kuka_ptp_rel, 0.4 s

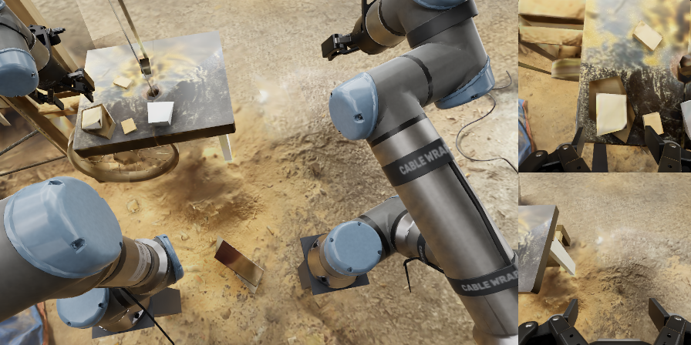R joints -72 -54 -112 -76 83 16, 380 -350 924, 47 1 -88, 0 -100 -1, 87. L joints -71 -86 -105 -76 87 14, 490 316 762, 5 -3 -100, 9 -99 4, 75. Camera -88 -70 1455, 39 -7 -92, -18 -98 0

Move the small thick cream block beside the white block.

L: PTP_REL {A1 -0.25, A2 -2.08, A3 -4.33, A4 6.41, A5 0.01, A6 -0.25}
L: GRIP(75.7)
